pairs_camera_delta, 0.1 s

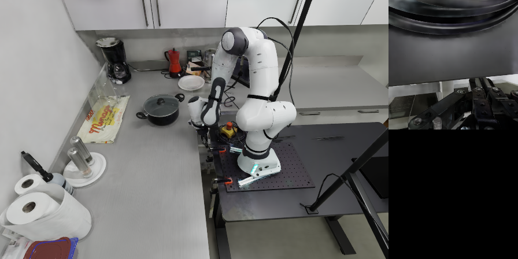R 82 108 1285, 26 81 53, -1 55 -84, 0. Camera 983, 0 -70 -72

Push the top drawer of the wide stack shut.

position x=+0 y=+21 z=+21 rotation rx=-0.1 ry=-0.3 rz=-0.1
